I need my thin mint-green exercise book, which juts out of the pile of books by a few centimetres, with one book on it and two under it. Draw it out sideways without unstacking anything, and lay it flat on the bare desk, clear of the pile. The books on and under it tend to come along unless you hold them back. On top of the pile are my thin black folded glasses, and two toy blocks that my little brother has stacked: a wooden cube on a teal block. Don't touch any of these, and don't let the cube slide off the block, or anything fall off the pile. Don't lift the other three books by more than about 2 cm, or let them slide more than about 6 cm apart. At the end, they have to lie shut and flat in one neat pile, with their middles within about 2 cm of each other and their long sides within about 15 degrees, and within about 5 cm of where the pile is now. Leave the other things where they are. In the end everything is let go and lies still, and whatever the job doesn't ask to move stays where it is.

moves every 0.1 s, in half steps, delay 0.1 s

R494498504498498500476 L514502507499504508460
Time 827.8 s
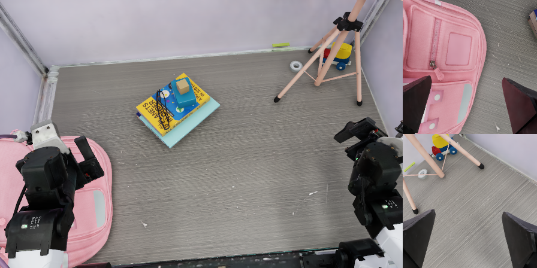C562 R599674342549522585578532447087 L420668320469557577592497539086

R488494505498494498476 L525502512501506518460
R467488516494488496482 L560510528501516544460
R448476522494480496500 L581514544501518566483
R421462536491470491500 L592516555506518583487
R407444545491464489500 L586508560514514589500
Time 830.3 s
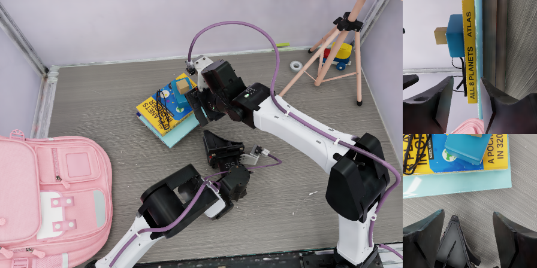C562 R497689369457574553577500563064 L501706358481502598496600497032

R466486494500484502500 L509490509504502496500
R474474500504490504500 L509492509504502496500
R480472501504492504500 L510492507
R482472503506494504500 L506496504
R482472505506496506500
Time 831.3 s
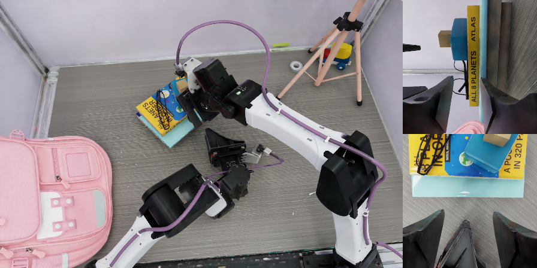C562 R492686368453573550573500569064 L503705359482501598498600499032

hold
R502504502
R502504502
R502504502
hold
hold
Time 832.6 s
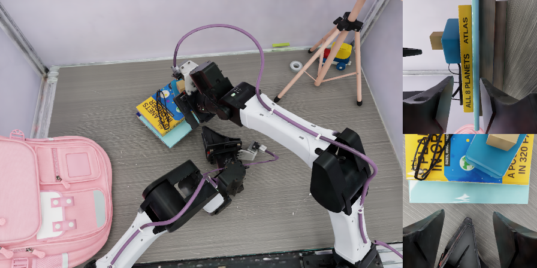C562 R489694370453574549572501569064 L498711365481502598496600498032

R467578516502508502500 L465502544
R471562520502510502500 L475490538504506494500
R479540519502510502500 L486490527504506496500
R483522519504508502500 L493492518502506496500
R485498517506506504500 L497492510
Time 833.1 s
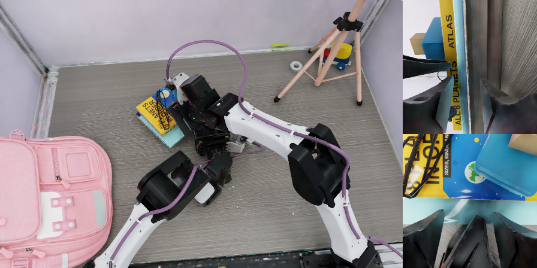C562 R485708372455576547573501568064 L492712372482502598497600497032

R487482517508506505500 L500492504
R489486511506506504500 L498492502
R493490510504506502500 L496492502
R496496506 L496492502
R496496504 L496494502
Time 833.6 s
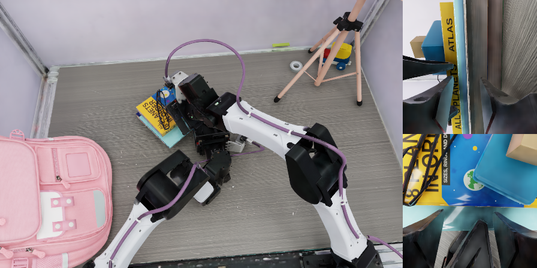C562 R484706374454574549574501567064 L493712372483502599497600498032

R496496502 L496494500
R496496502 L498494500
R498496504 L498494500
R500498504 L498494498
L498494498
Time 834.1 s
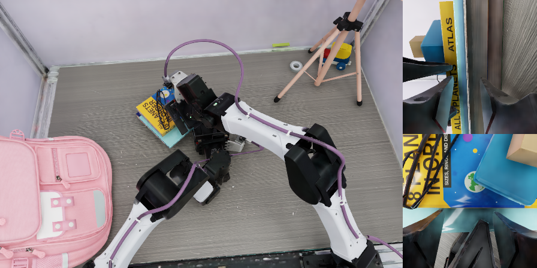C562 R483706374455574551575500566064 L492712372483502599497600498032

L498494498
L498494498
L500492500
L500492500
L502490500
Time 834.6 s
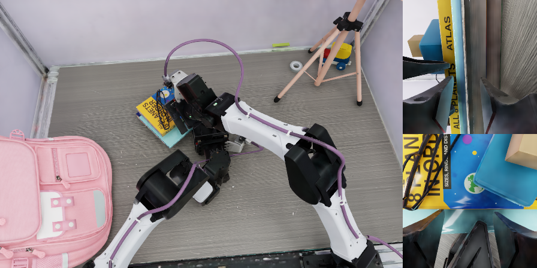C562 R483706374455573551575500566064 L492713372483502599497600497032

L502492500
hold
hold
hold
hold
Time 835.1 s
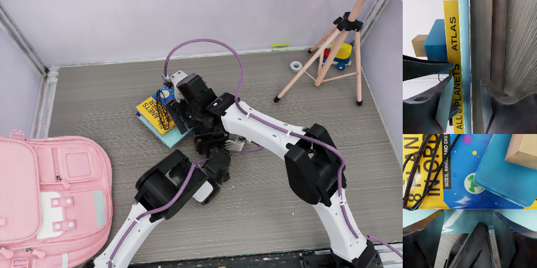C562 R483706374455573551575500566064 L492711372483502599498600498032

L500500500500500500468
L500496500500500500468
L500496500500500500479
L500496500500500502491
L504496498500500502491
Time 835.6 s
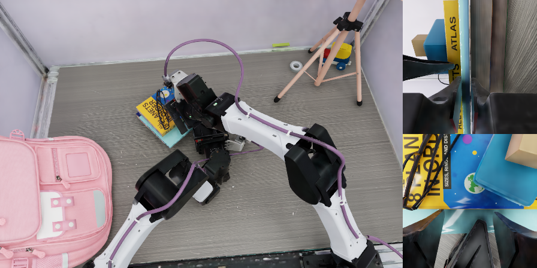C562 R483706374455573551575500566064 L492711372483501599499600498009

L506496494500500502491
L515494491
L523494486498500500491
L534490472496498498491
L547488459494500498491
L560488446494500498491
L567492437494500500491
L571492433492502499491
L571488433492502499491
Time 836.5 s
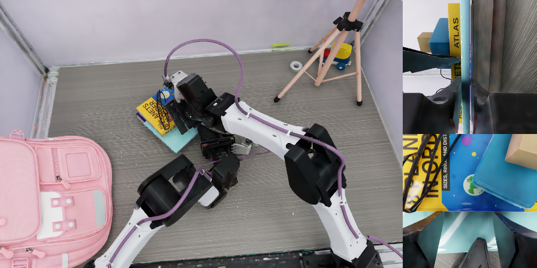C562 R483706374455573551575500566064 L498710365481504598502600497009

L571490435492502499491
L571494435494502502491
L569496437
L569496439
L566500443496502502491
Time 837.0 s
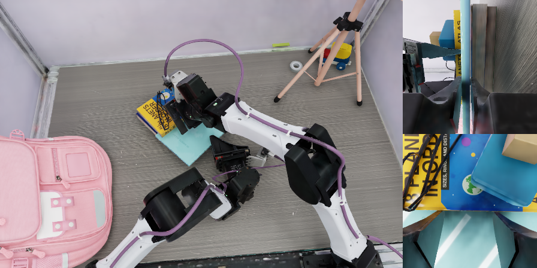C562 R483706374455573551575500566064 L508709355482506598504600495009

L564504444492502499491
R504488494 L558512450488502495491
R511476489 L553522454483502491491
R520448477 L547530459479502488491
R528416470 L534524468479500486491
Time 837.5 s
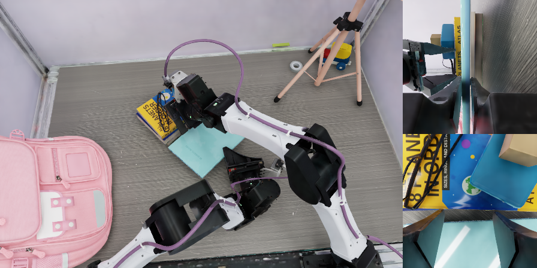C562 R484707373456574550575500566064 L518713346485513598509599488009

R530392468 L520514479483496487491
R528374470 L511510485485496491491
R524398478 L507502488490496497491
R517432481 L505502488494498502491
R513458487 L505504490496500504491
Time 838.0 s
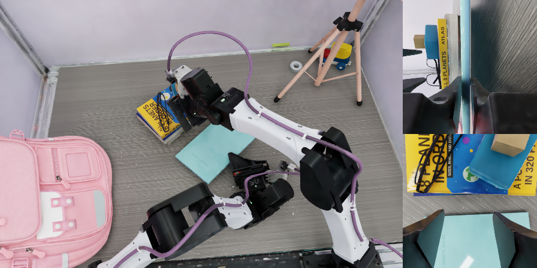C562 R486695370455573551575500566064 L520714344485522596518596481009

R511464489 L505506490496500506491
R509460491 L507506490496500506491
R509460493 L507506490496500506491
R506458494 L505506490498502506491
R502458498506500504500 L503508492498502506491
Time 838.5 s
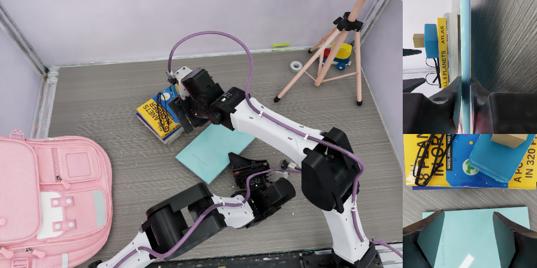C562 R488696369457576549575500566064 L520714344484523596519596480009

R498462502506500506500 L502508494498502506491
R496476504504500504500 L500508496498502506491
R496494504 L498506500498502506491
R498508502 L498506500498502506491
R500516498 L498506500
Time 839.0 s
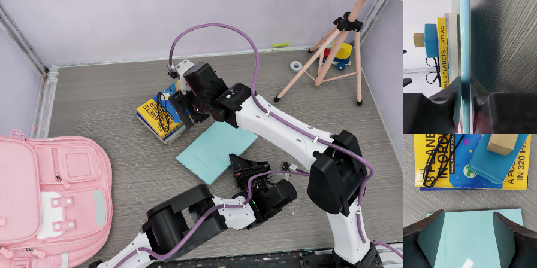C562 R488689369454572552575500566064 L520714343484523596518596480009

R502518498 L498506500
R500518498 L500506500
R500518498 L500506500
R500518498 L500506500
R502516500 L500506500
R502516498 L500506500
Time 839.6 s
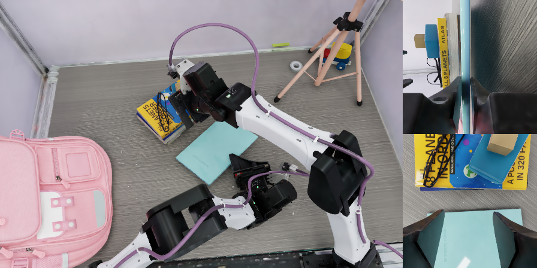C562 R488689369454572552575500566064 L520714343484523596517597480009

R500516498 L500506500
R500516498 L500508500496500498519
R502516500 L500510498494500496519
R502516500 L500512496491498491517
R502514500 L502506498491494483500
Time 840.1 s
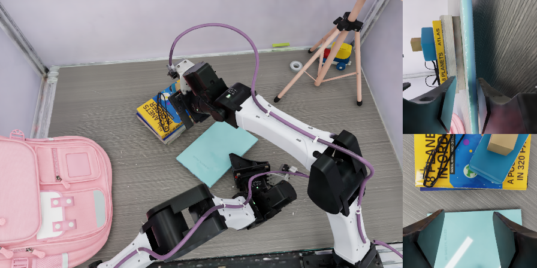C562 R488689369454573552575500566064 L520717342487528595513596474027

R500512498 L506500496492492477500
R500506498 L512494495492492471500
L521488485494492472500
L530482478496492474500
L540478469498494476500
